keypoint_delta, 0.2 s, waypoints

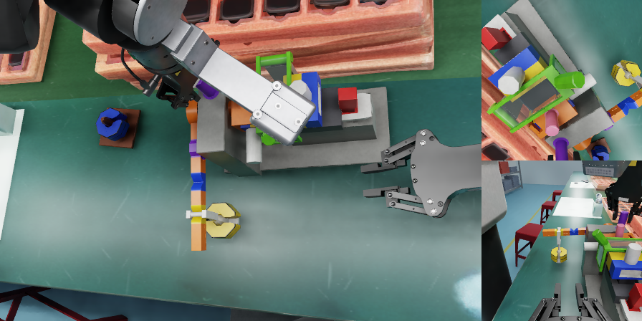R -35 535 103, -98 21 -2, -3 0 100, 18. L -234 502 233, -21 97 15, -58 0 -82, 26. Camera 696, -33 92 24, 94 34 0

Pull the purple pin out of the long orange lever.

R500500500500500496500500505 L498467496505503496514500508
